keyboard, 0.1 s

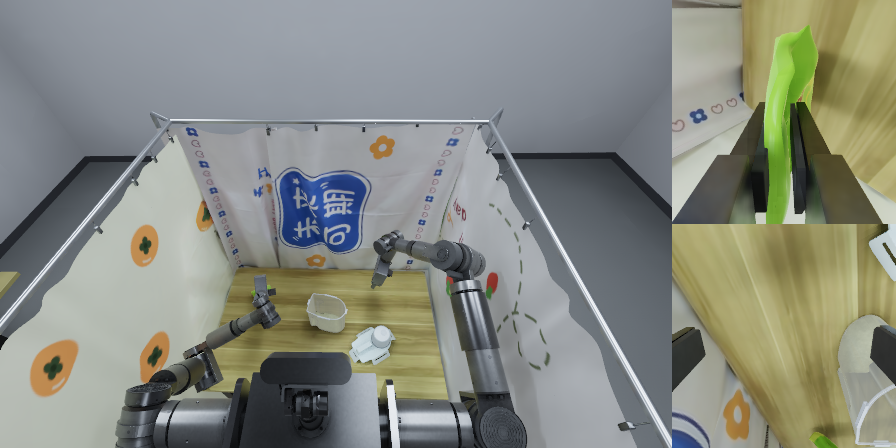R 149 1144 716, -18 98 5, -29 0 -96, 80. L -340 1165 668, -23 79 57, 10 60 -79, 7. Camera 1369, -1 74 67, 100 2 0

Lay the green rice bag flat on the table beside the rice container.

L> d1 f5 s4 i1 x7
